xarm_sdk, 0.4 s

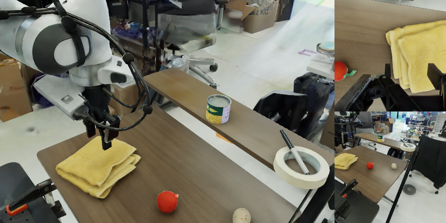R 487 143 164, -3 4 -100, -13 99 4, 58. Camera 252 -408 638, 52 64 -56, 78 -63 0
arm.set_servo_cartesian([486.9, 143.2, 164.0, 177.8, -1.6, -172.6])
arm.set_gripper_position(546)

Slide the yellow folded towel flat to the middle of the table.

arm.set_servo_cartesian([509.3, 167.7, 124.3, 179.5, -0.6, -171.6])
arm.set_gripper_position(472)
